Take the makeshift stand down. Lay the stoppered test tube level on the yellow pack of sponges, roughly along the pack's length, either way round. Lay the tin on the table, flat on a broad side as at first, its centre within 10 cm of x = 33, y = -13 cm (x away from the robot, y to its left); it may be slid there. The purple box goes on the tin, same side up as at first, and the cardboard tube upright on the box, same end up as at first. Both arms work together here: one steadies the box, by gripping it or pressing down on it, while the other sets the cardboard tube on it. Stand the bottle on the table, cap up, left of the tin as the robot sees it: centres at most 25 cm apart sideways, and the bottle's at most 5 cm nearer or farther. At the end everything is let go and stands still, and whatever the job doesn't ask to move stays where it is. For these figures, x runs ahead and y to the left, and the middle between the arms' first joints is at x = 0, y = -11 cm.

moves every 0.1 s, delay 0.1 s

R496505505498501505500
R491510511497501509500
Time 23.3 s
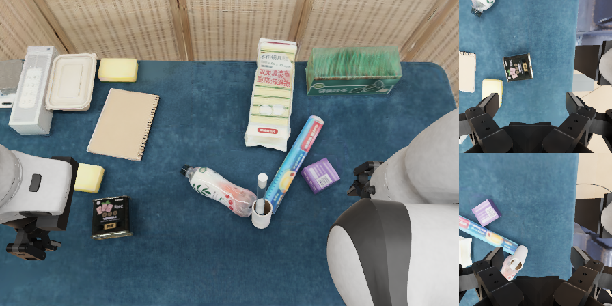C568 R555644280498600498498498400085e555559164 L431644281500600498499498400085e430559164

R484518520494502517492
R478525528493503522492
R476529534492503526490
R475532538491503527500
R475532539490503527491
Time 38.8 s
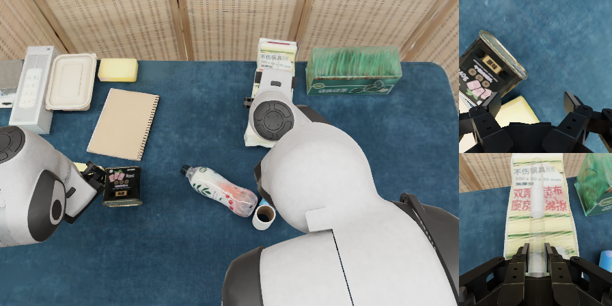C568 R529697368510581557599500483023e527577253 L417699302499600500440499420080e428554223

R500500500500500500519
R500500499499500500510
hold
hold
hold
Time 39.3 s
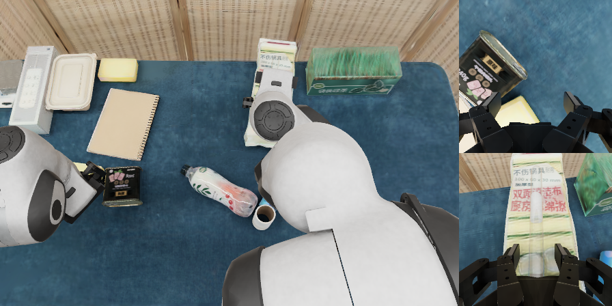C568 R530697368510581557599500483046e527577253 L417699303500600500440499420080e428554223

hold
hold
hold
hold
R501498501
R501493501 L502501507500501499505
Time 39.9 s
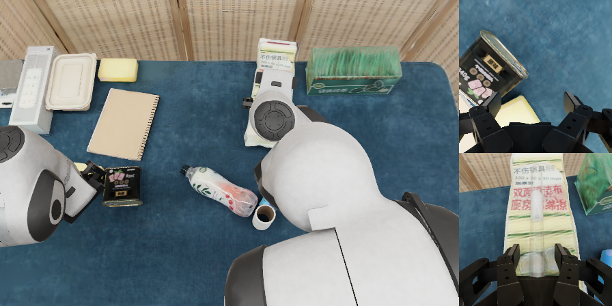C568 R530698368510582557598500483046e528577253 L418699303500600500440500420080e428554223

R500489501 L504501515500502499505
R500479500 L508502530
R500471499 L510503543500504500500
R500473498 L510506541499504501500
R501466494 L510510542498504501500
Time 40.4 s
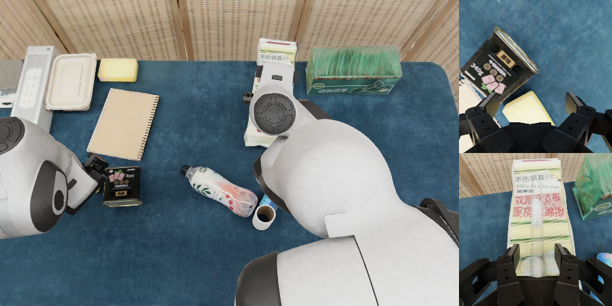C568 R529692369510582557598500482046e530574251 L419697309501600502438502422085e428554225

R503462489499501501500 L509513541497503501500
R503465487 L508513537497503500500
R510477477495507503506 L506517531497502500500
R517492468491512506506 L504522524
R523506460488517508510 L502526516
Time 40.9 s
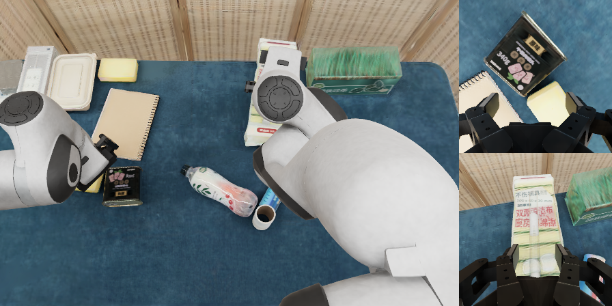C568 R531680367512583555598501478049e537566244 L422699320500600502435501424085e430558234

R526514456487520510505 L501529511
R519513466491515508500 L500523509
R519513466491516509505 L500522509
R520515465490518510505 L501522509
R515512472491515508500 L501518509
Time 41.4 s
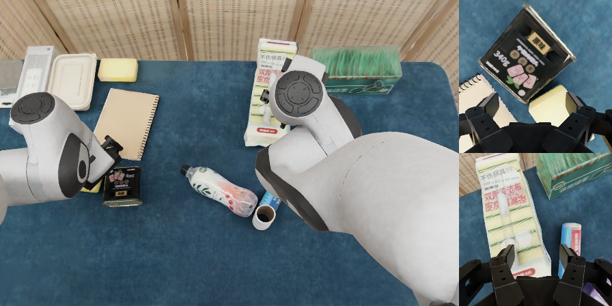C568 R540683354514590541591505458060e543561238 L423706321500600499435500424085e431561240

R517512470491516508505 L504515506
R519513467490518509506 L507513503
R515511473492514508500 L506510503
R517512470491516509505 L511508499
R520514467490518510505 L516507494
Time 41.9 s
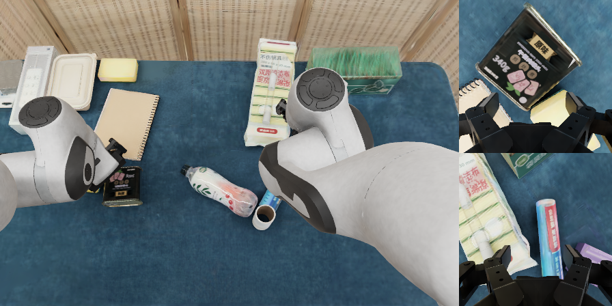C568 R547687344514595527580506440068e547560236 L424708321500600499435499424085e432562242

R515511474492515508500 L515507494
R517512472492516508513 L521506488
R519513469491518509513 L526504483
R513511474493515508510 L523503484
R516512472492516509500 L528502480
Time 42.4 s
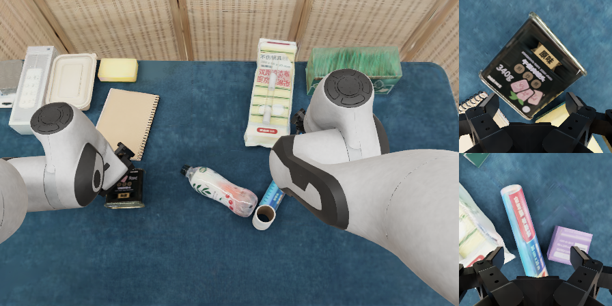C568 R555691334510599513566504425084e550558234 L430710318500600499434500425085e433562242

R518513469491518509500 L532502478
R514511476493515508500 L526502482
R512510480494513507500 L530502478
R509508484496511506500 L534501475
R504506489497508505500 L539501472
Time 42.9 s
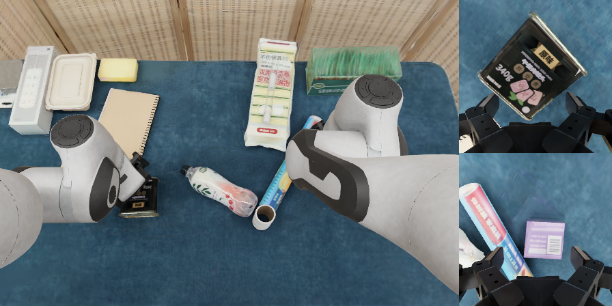C568 R562694324504600502552500415085e552558233 L439710312501600499434500425085e436560238

R501504494499505504500 L543501469
R499503498500503503500 L533501475
R497502499500503502500 L532500475
R497502499500502502500 L532500475
R498502500501503502500 L525500480
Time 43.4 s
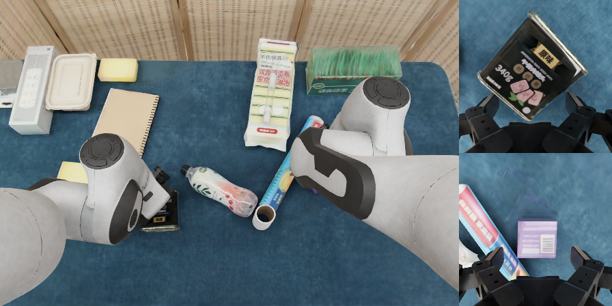C568 R563695322502600499549499413085e553558233 L453710303501600499434500424085e439559234

R498502500 L530500478
R499502500 L533500476
L528500480
R500501502 L532500477
R500501502 L534500475
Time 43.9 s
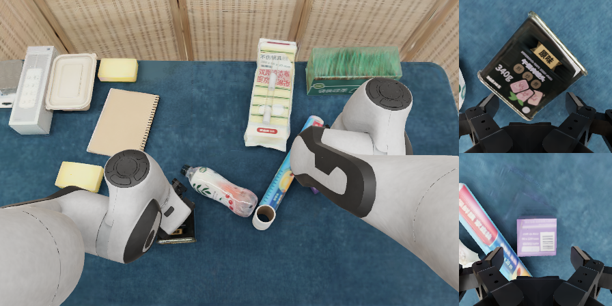C568 R562695322500600499546499411085e553558233 L464710296501600499435499424085e441557231

R501501502 L527501480
R501501502 L531501477
L533501476
L528501480
L526499482501498498500
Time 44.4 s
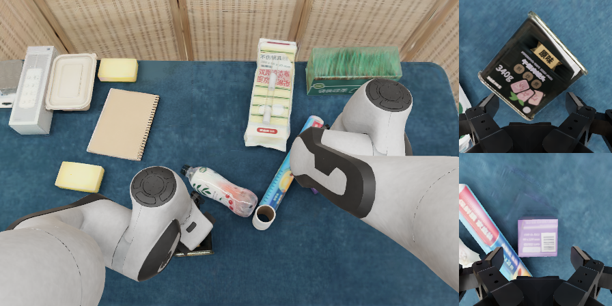C568 R562695322500600500547500411085e553558233 L475710288501600499435499424085e444557228

L522497485500496496500
L511491493497492489500
L501486500495489484500
L491483504494487480500
L484481505494487479500
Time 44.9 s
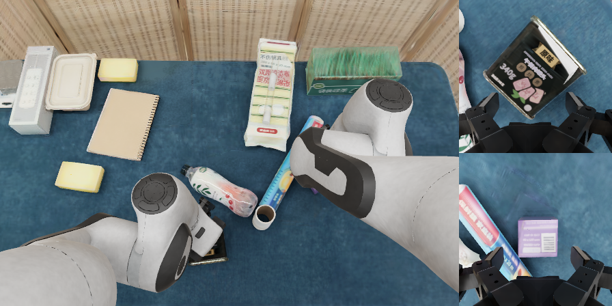C568 R562695322500600500547500411085e553558233 L481708284512599496442504419085e444556225

L485481500493487478500
L489481495493487478500
L491482491493487478500
L491482490493487478500
L490483489493487477500
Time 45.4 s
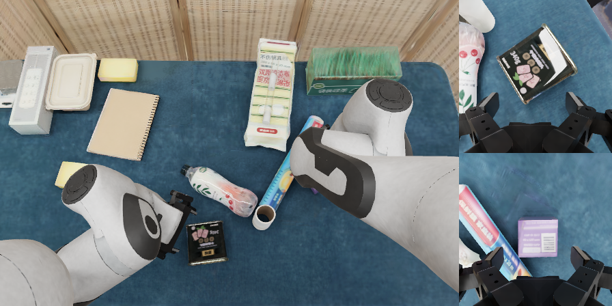C568 R562695322500600500547500411085e553558233 L476702284541591492460510409085e438554221

L488482490493487477500
L488483490492486477500
L488483490492486477500
L488483490492486477500
L489484491493487479500
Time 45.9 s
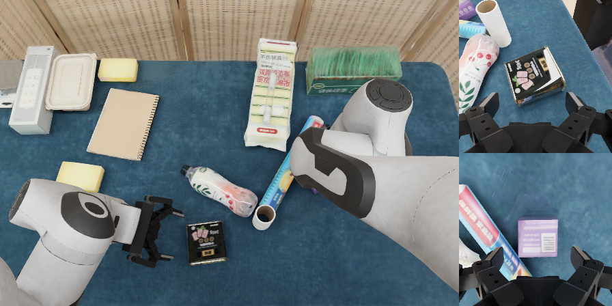C568 R562695322500600500547500411085e553558233 L473696280567574494481509402085e433553218

L491488493495490484500
L493490494496491486500
L495491494496492488500
L494492494496492488500
L493493495496493488500
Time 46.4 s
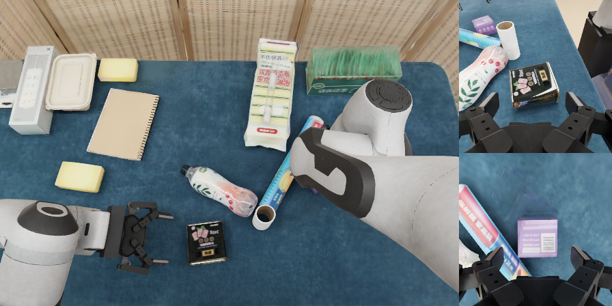C568 R562696322500600500547500411085e553558233 L470692278581559499495505400085e429553218

L493493495496493488500
L493494495495493488500
L494498496496495491500
L496501497497497494500
L497503498498498497500
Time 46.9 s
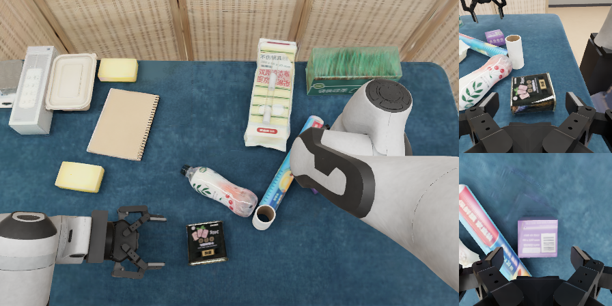C568 R562696322500600500547500411085e553558233 L468688277587549504503502400085e427553219

L499503499
L499503499
L499503498
L498503499
L499503499
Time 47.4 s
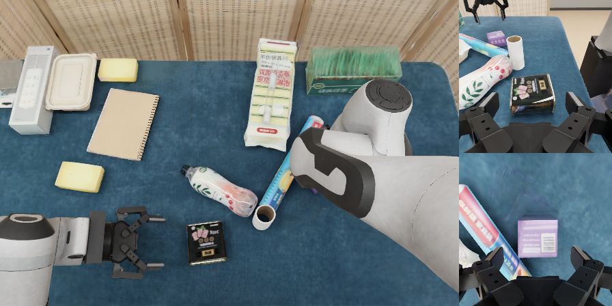C568 R562696322500600500547500411085e553558233 L468688276588547505505501400085e427553219

L499502500
hold
hold
hold
hold
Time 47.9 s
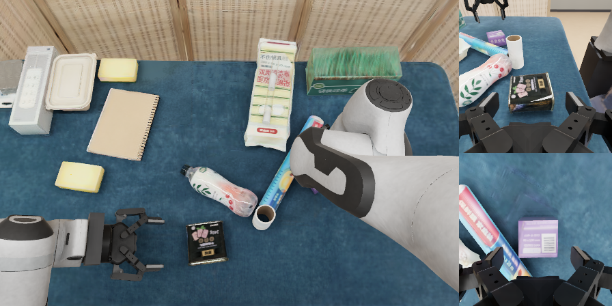C568 R562695322500600500547500411085e553558233 L467689276588547505505500400085e427553221

L500500502
hold
hold
hold
hold
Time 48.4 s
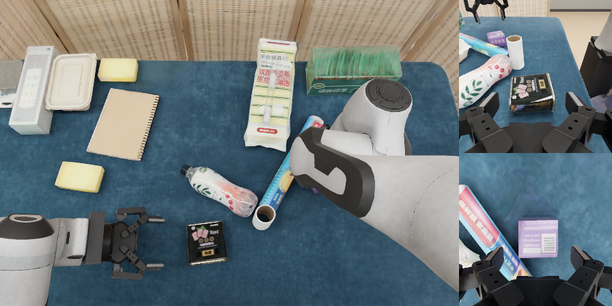C568 R562696322500600500546500411085e553558233 L468689276588547504505500400085e427553221

hold
R499502500
R500504500
R500512499
R501521500500499500500
R501528500
R501532499
R500533499
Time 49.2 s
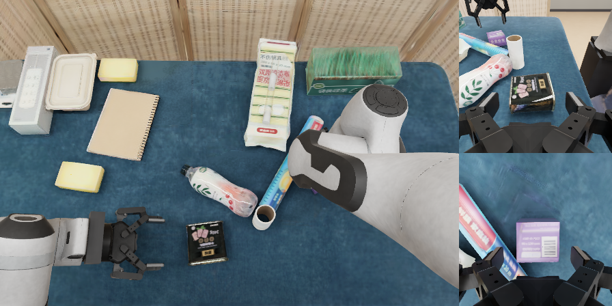C568 R563701322500600500547500412085e552560237 L468689276588547504505500400085e427553221

R501532500
R501528501
R502525502
R501518503
R501513503
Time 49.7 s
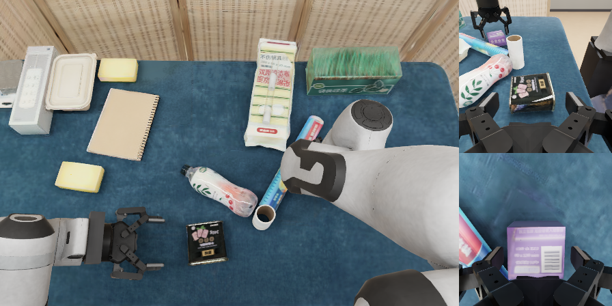C568 R563711321501600500547499412085e550564244 L468689276588547504505500400085e427553221

R500507503
R500504502
R500501502
hold
R500500501500500501460
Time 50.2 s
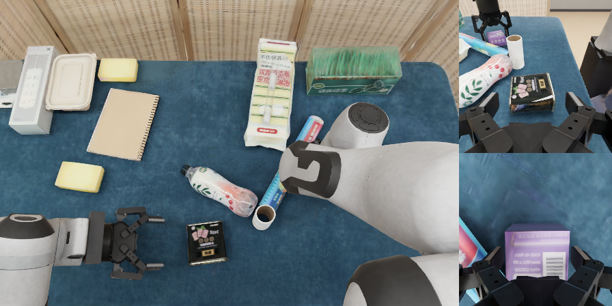C568 R563714322501600500547499412085e550566247 L468689276588547504505500400085e427553221

R500501501500500501460
R500501500500500501460
R500501500500500501460
R500500500500500500460
R500502499500500500460
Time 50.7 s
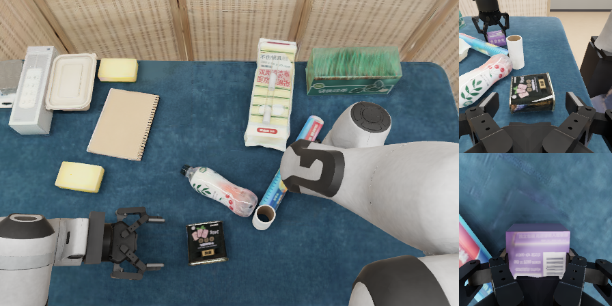C568 R563714322500600500547500412059e551566247 L468689276588547504505500400085e427553221

R500502499500500500460
R500502499500500500460
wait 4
R500481499
R500461499
R500437499
R500417497
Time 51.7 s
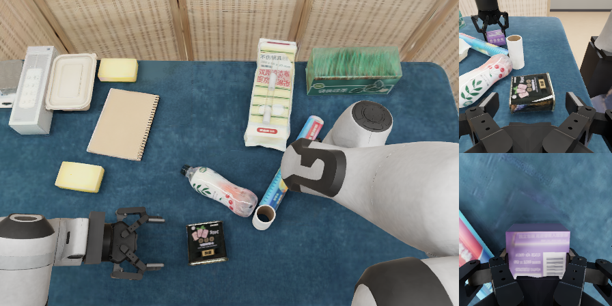C568 R563711323499600501547501412059e551565245 L468689276588547504505500400085e427553221

R500428495
R499428491
R500431488498502499490
R500449487497502498490
R501464488497502498490
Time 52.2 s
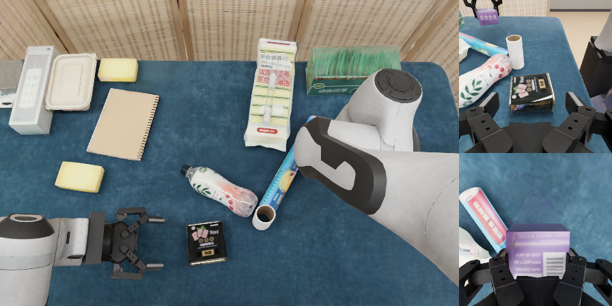C568 R562689325498600502548503413059e554557231 L468689276588547504505500400085e427553221

R502479489498502498490
R503488489497502497490
R503491489497501497490
R503491489497501497490
R502491492
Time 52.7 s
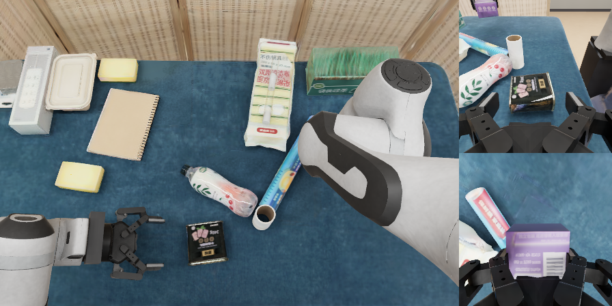C568 R562684324499600501548501412059e555555226 L467689276588547504505500400085e427553221

R501491495
R501494496
R500497497
R500500498
R500502499
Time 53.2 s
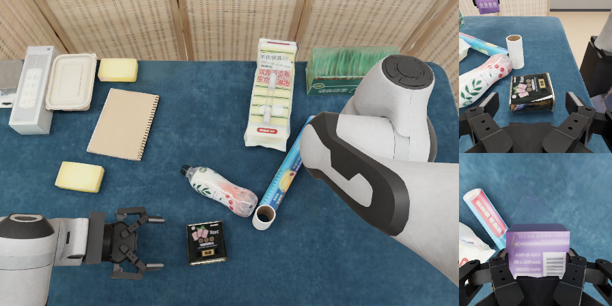C568 R563681322500600500547500412059e555554224 L467689276588547504505500400085e427553221

R500502500
hold
R500501502
R500501502
R500501502
R500501502
R500501502
R500501502
R500501502
R500501502
R500501502
R500501502
R500501502
R488501495501502500490
R476501488501504500490
R464501481501506500490
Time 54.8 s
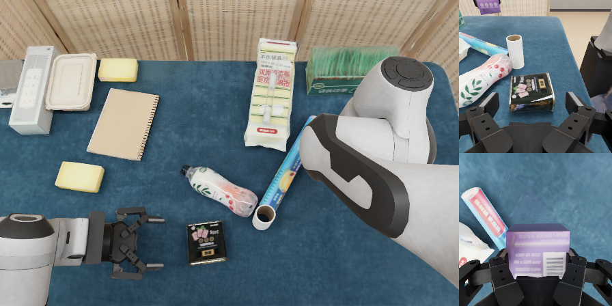C568 R562682322500600499547499412059e555554223 L467689276588547504505500400085e427553221

R457499474501508500490
R455497471501508501490
R467495475501507501490
R469494475501507501490
R469494474501507500490
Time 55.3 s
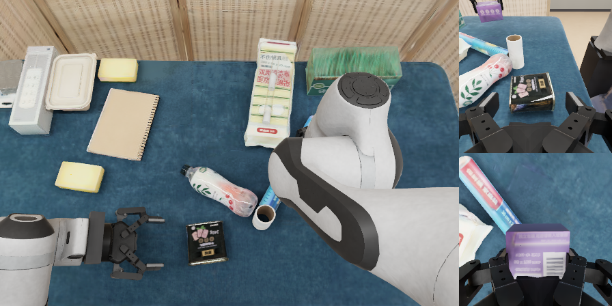C568 R546683315500600499540499408059e554553219 L467689276588547504505500400085e427553221

R464495472502508500490
R470495476502507500490
R468496475502507500490
R468496474501507500490
R464496472501508500490
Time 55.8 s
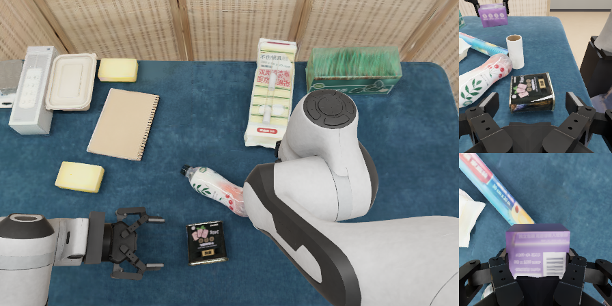C568 R534683307500600499533499406059e553552214 L467689276588547504505500400085e427553221

R471496477501507501490
R470496476502507501490
R468496476502508501490
R463496473501508501490
R470496477501507501490
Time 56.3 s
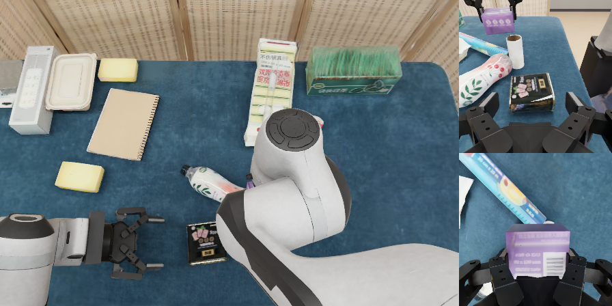C568 R521683300501600499525499403059e552551210 L467689276588547504505500400085e427553221

R468498476501507501490
R467501476501508501490
R463503474501509501490
R471503478501507502490
R471507478500508502490
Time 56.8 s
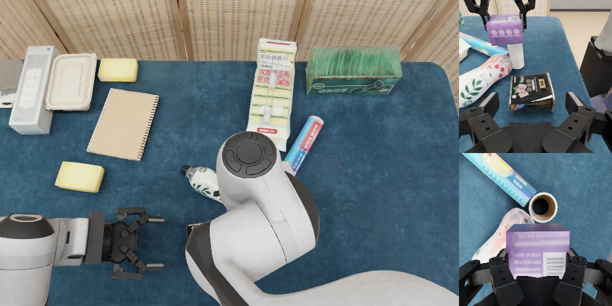C568 R508684292502600500519500402059e550551208 L467689276588547504505500400085e427553221

R470512478500508502490
R465517476500509502490
R471515481499507502490
R472519482499507502490
R475521485499507502490
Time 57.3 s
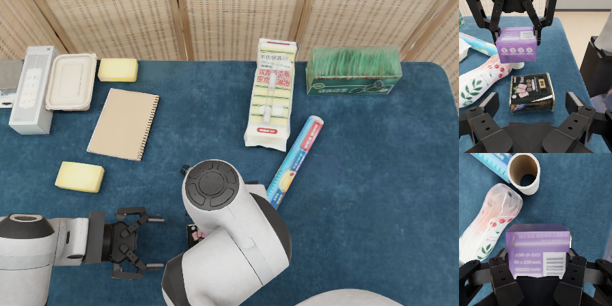C568 R497688285502600501513501401059e547551209 L467689276588547504505500400085e427553221

R477522486499507502490
R481519488499506502490
R486519491499505502490
R491517495499504501490
R493516496499504501490
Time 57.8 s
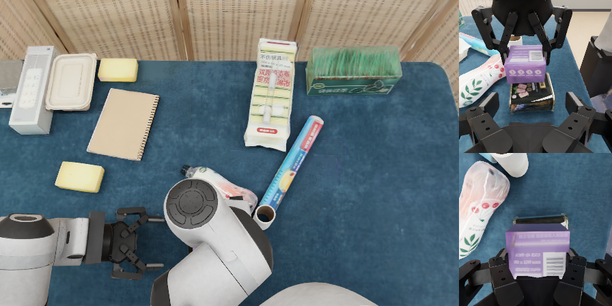C568 R490694281501600501508501400059e543553213 L467689276588547504505500400085e427553221

R495515497499503501490
R495513498
R496512498
R496511499
R497511499
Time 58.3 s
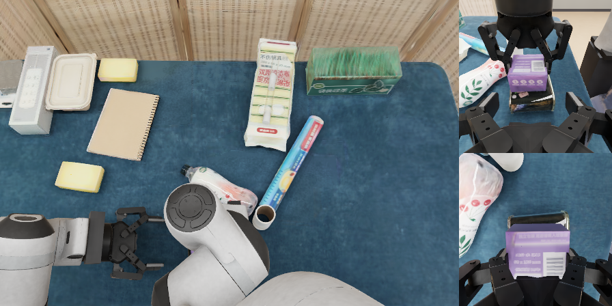C568 R489699280500600500506500400059e541554217 L467689276588547504505500400085e427553221

R497510500
R498507500
R498505500
R498503501
R498502501
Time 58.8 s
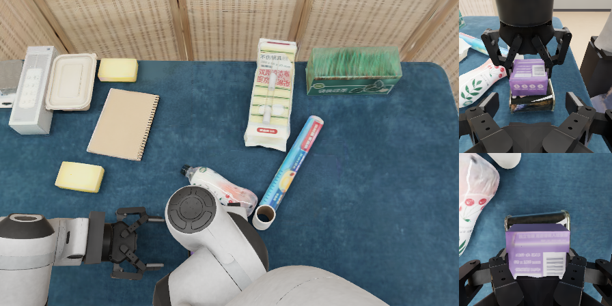C568 R489701279500600500506500400059e540554219 L467689276588547504505500400085e427553221

R498502501
R498502501
R498502501
R498502501
R498502501
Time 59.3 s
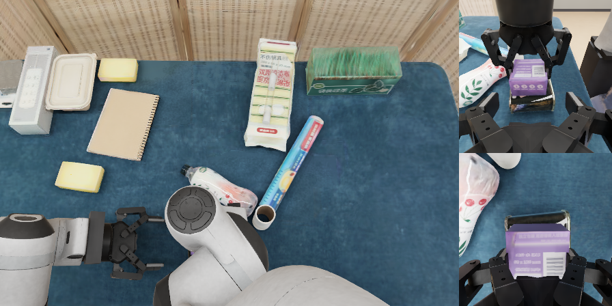C568 R489701279500600500505500400059e540554219 L467689276588547504505500400085e427553221

R498502501
R499502501
hold
hold
hold
R500501500500500500526
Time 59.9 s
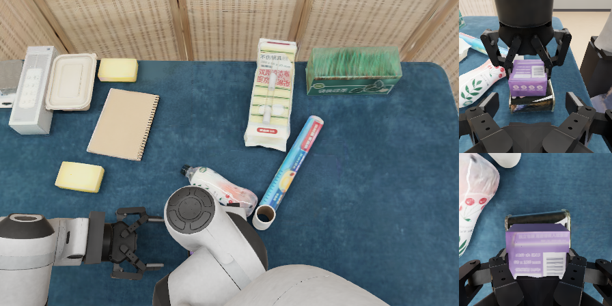C568 R488701280500600500505500400059e539555219 L467689276588547504505500400085e427553221

R500501500500500500526
R500501500500500500526
R501501500500500500520
R502499501500500500511
R502497501
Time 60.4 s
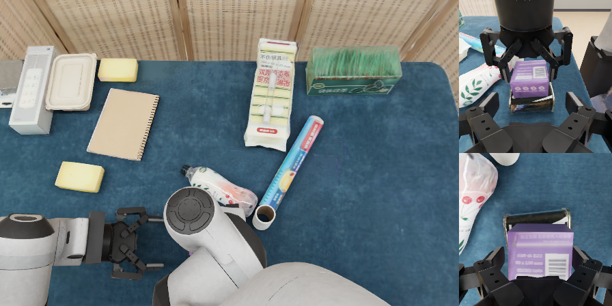C568 R488702279500600500505500400084e539555220 L467689276588547504505500400085e427553221

R502497501
R502497500
R503497500
R503497500
R503497500
R502497499
R502498499
R502492498
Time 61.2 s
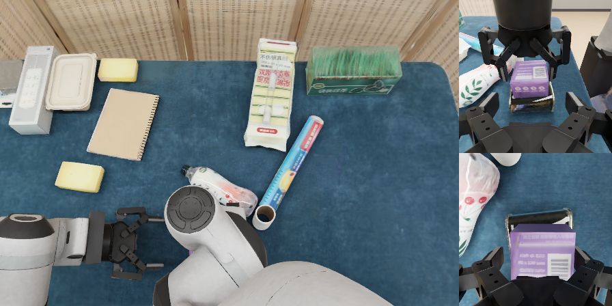C568 R488702280499600501504501400085e539555220 L467689276588547504505500400085e427553221

R502487498
R503477497
R504468496
R514463497499501500500
R523460498
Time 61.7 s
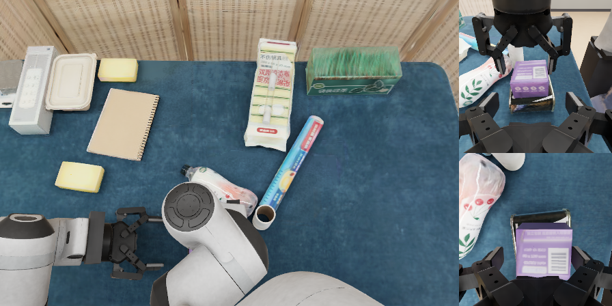C568 R488696281500600502504502400085e542553215 L467689276588547504505500400085e427553221

R527465497498502501500
R536476501498508501487
R541486505498514501487
R535494505498514501490
R536499507498517501500 L505499501
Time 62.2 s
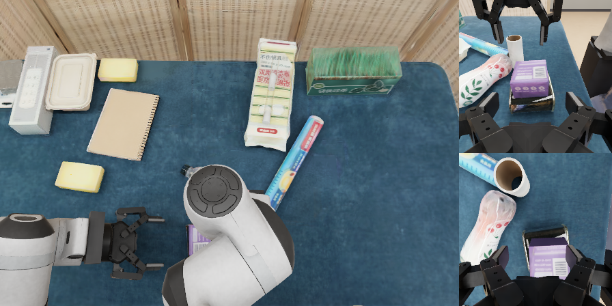C568 R500685284501600502496502400072e549551205 L467689276588547504505500400085e427553221

R535501509498520502500 L510499502
R529502508498518501500 L512499502
R531502510498519501500 L519499505
R530501510498520501500 L523499507
R529502510499519501500 L525499508500497500500
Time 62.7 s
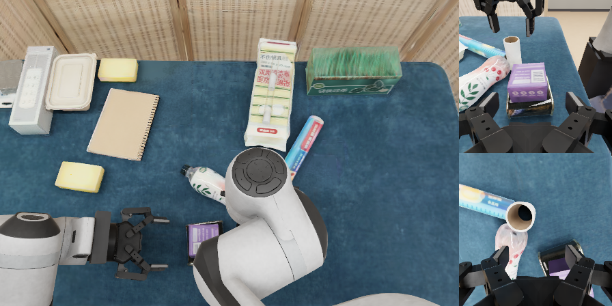C568 R513685289501600501475502403072e551551204 L471689276588547503503500400085e428553221

R520502505499514501500 L519499507
R515502503499511501500 L518499508501497500500
R511502502499509501500 L517499508501497500500
R510502502499508501500 L517499509501497499500
R509502502499507501500 L517499508
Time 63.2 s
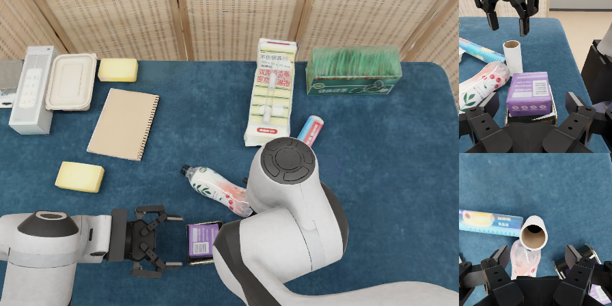C568 R521685293500600501460501408072e552551205 L478689277588547503504499400085e430553221

R508502502499506501500 L514499508
R504502501499505500500 L513499509
R502502500499504500500 L512499509
R500502499 L512500510501497500500
R499502499 L512500509500497500500
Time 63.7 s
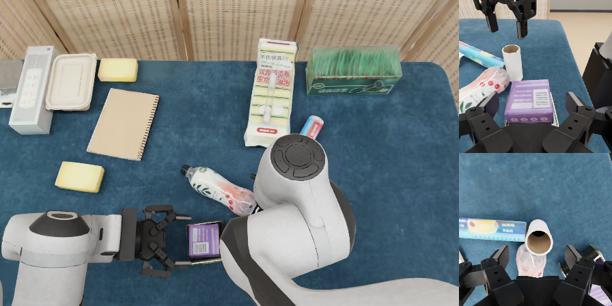C568 R524685294500600501455501411072e553551205 L482689277588547504504500400085e431553221

R499502499 L509500508
R499502499 L506500508
R499502499 L504500508
R499502499 L503500508
R499502499 L503500508
